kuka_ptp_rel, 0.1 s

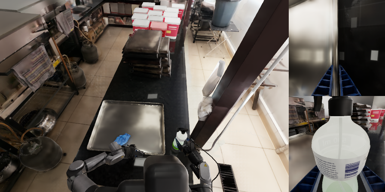R joints 7 -20 -14 -103 84 -35 14, 458 -268 163, 91 39 -14, 39 -92 -1, 67. L joints -44 55 -61 -102 -116 -40 -42, 387 81 34, 26 -52 -82, -93 8 -35, 12. Camera -61 57 1240, 67 -3 -74, -3 -100 2

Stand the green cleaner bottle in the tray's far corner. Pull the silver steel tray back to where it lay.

R: PTP_REL {A1 0.34, A2 -1.24, A3 0.21, A4 -1.79, A5 1.63, A6 0.71, A7 3.41}
R: GRIP(26.9)
L: PTP_REL {A1 3.70, A2 2.37, A3 1.44, A4 -3.92, A5 -1.32, A6 -0.19, A7 0.60}
L: GRIP(0.0)
